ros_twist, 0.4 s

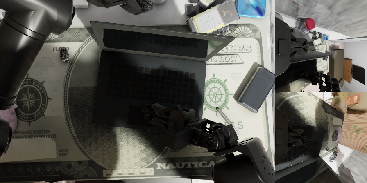R 305 -27 52, 27 71 -65, 95 -11 29, 0. L 555 -35 232, -7 -72 -69, -100 7 2, 0. Camera 302 1 848, 7 -1 -100, 0 -100 1

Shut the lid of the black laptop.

right_twist: {linear: {x: 0.000, y: 0.000, z: 0.000}, angular: {x: 0.00, y: 0.00, z: 0.00}}
right_gripper: {position: 0.000}
left_twist: {linear: {x: -0.005, y: -0.035, z: -0.001}, angular: {x: 0.00, y: 0.00, z: 0.00}}
left_gripper: {position: 0.000}
